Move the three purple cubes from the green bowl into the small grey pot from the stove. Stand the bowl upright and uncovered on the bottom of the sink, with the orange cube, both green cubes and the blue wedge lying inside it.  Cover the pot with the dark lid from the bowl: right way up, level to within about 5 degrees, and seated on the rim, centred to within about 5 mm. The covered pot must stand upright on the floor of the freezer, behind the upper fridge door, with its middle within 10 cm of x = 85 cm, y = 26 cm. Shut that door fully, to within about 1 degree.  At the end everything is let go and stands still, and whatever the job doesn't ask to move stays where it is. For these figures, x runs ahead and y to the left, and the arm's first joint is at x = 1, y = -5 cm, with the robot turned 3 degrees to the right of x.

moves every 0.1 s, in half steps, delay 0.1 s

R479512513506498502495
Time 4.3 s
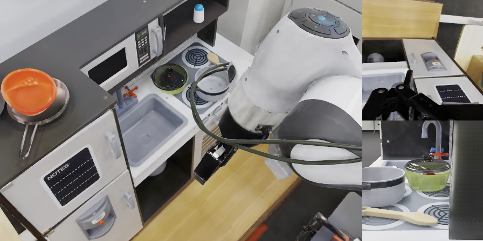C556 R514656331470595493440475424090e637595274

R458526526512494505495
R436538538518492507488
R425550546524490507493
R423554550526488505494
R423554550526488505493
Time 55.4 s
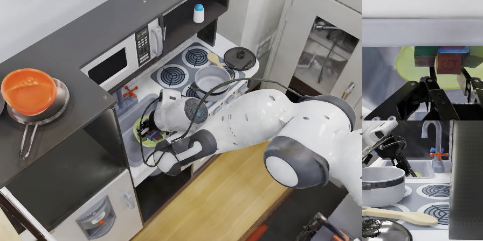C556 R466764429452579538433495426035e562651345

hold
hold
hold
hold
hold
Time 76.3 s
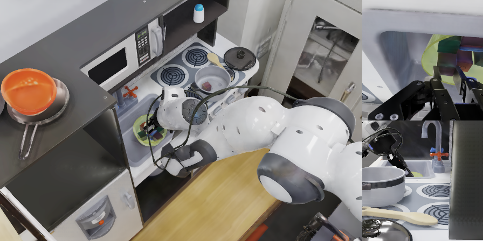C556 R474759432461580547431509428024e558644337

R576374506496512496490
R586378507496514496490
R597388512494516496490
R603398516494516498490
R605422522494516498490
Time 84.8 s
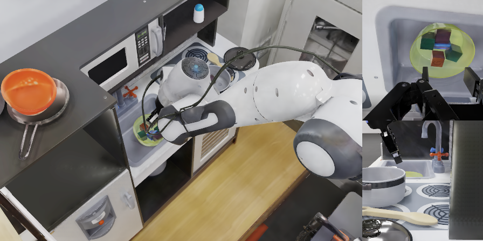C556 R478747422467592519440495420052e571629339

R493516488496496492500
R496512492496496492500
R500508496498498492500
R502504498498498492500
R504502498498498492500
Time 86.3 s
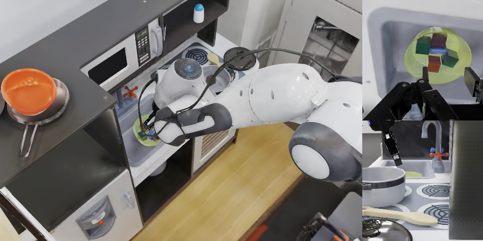C556 R477749420470594516442495419052e569631339

R504522498504510498460
R508544496506520496460
R508560494508522496461
R502564494508518498472
R502548496508512500482
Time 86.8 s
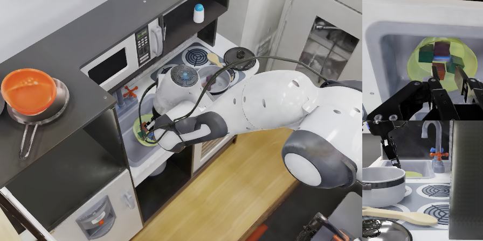C556 R478754419474595520435498424023e566633337

R504536502506506500492
R504526506504504502500
R499520512
R493518514504502504500
R487514517504500504500
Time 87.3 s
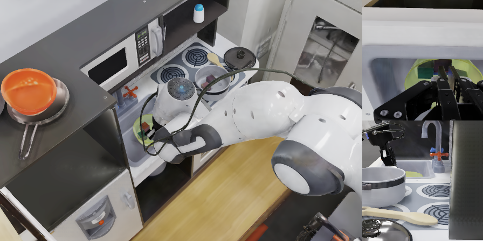C556 R479762418477595522432500427010e562637336

R483510519504500504500
R483506519504500504500
R483506519
R483506519
R487508515
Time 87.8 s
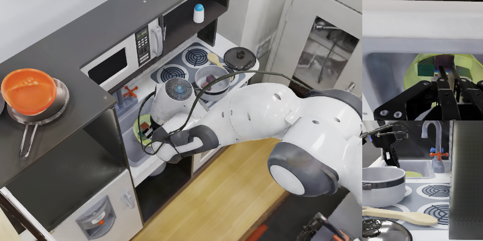C556 R477763421476594523432500427010e561640337

R491506512
R496506508
R500506504
R502506502
R502506502
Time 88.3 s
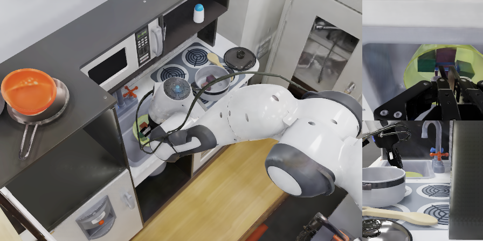C556 R475763422475594524432500427010e560641338

R504506500
R504506500
R504506500
R504506500
R504506500
R502506500
R502506500
R502506498
R500506498
R500506498
R506494494500500500509
R511484489500500500509
R517484485500500498508
R519486479
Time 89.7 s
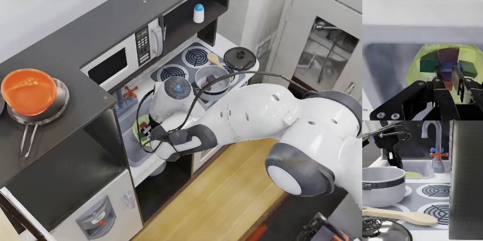C556 R475763423475594524431500427019e561641338

R523486475502500496500
R528486472502502494500
R528484474502502494512
R523484475502502496512
R519484477502500498510
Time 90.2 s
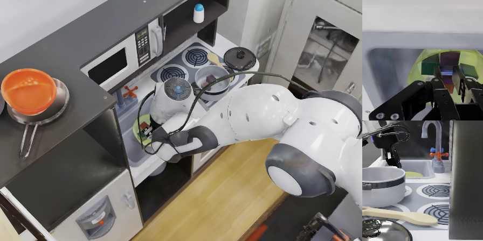C556 R477763422477594524431502427026e561641338

R513482479
R511482479
R509480480
R509480482
R509482488
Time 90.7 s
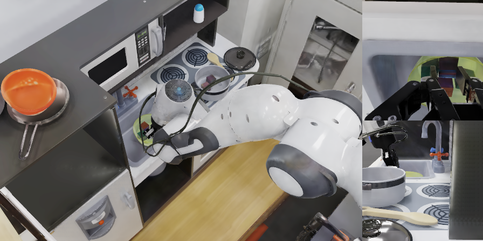C556 R478763421478594525431503427032e561639336

R508488492
R506494498
hold
R500504502
R496506502
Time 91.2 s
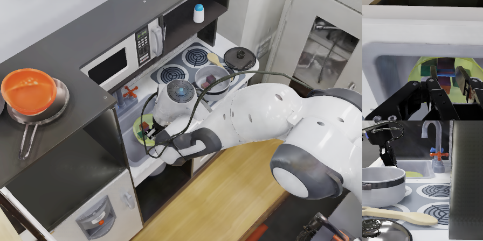C556 R480761419478594525431503427032e561636335

R494504502
R494504504
R494504504
R494504504
R494504504
R494504504
R494508502
R496512502
R496516502
R496518502
R496518502
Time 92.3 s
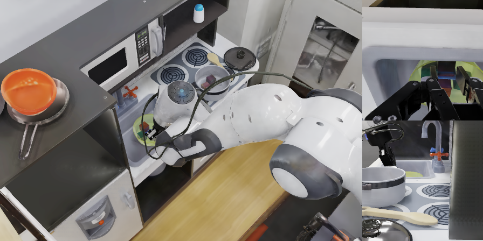C556 R480762419478594525431503427032e561636335

R494518502
R494516502
R492516504
R492512504
R492508504
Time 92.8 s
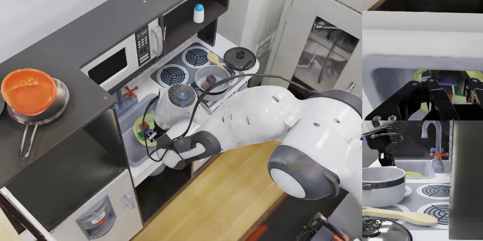C556 R480764419478594525431504427032e561638335

R492506504
R492506504
R492506504
R492506504
R492506502
R494506502
R496504500
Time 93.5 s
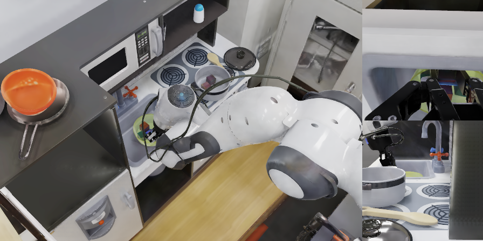C556 R480765419478594525431504427032e560639336

hold
hold
R502496500
R502496500
R504498498
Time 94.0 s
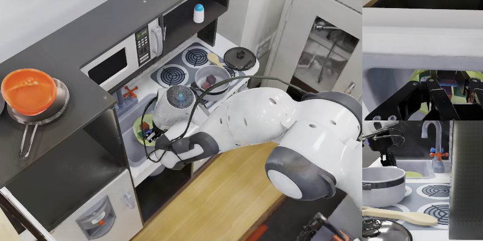C556 R479766420478594525431503428032e560640336

R502498498
R502498498
R502498498
R502498498
R502498498500500498468
R502496498500500498468
R502496498500500498471
R502498498500500498476
R502498498500500498476
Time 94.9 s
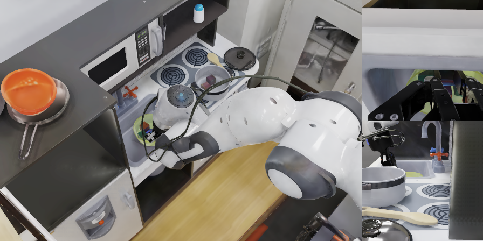C556 R479766420477594525431503428024e560639336

R502498498500500498476
R506482494502500500490
R511466491504500502490
R513440491510500509490
R517422491515500515490
R532402502515504515490
R545390511513508513490
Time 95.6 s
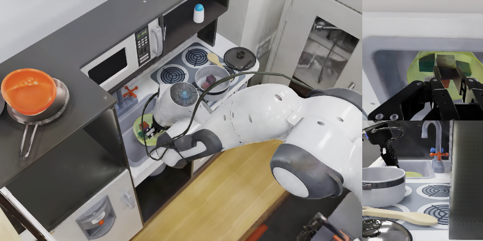C556 R478758421473592529431503428024e562635335

R559386521510510509490
R565386528508512506490
R574396536506514504490
R582406543502516502490
R588432545498514500490
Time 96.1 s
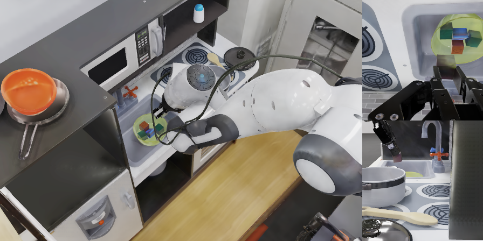C556 R486737428470588537426503432024e569623331

R589452547494514498490
R586468545494510496490
R585484547492508494490
R583494547492506494490
R583498551490504493490
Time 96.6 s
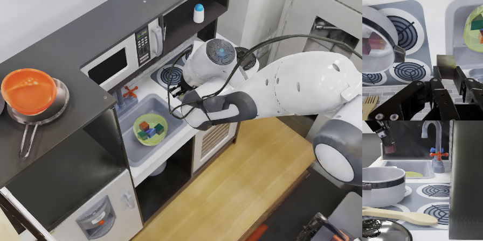C556 R501729438475589537420503439024e576617332

R558498539494502496490
R554498543494500496490
R552498545492500496490
R555500551490502495490
R545500547492500496490
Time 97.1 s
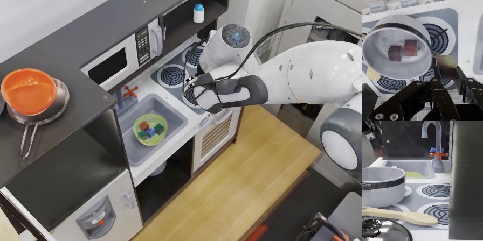C556 R514728446480592534418503443024e580617335

R539502546494500498490
R532508542496500498490
R526512538
R520514535496498498490
R516514533
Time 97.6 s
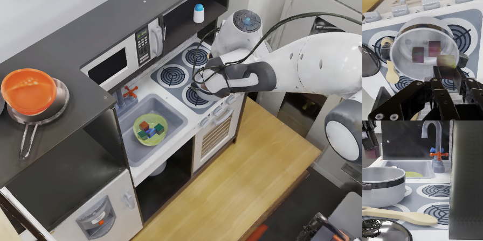C556 R524727453483593532417503445024e583617338

R512512531496498500490
R508510529
R508510527
R509510525498498500490
R509512525
